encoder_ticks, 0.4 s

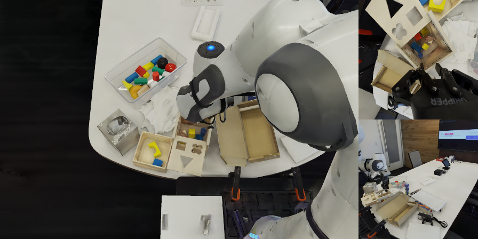R joints 33 22 -8 -140 3 161 74, 437 193 175, 0 -3 -100, 79 61 -2, 41. Camera -10 293 1008, 45 -2 -89, -1 -100 1
2425,2295,1955,452,2078,3880,2893,41

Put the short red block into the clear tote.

2417,2299,1966,445,2106,3898,2904,40
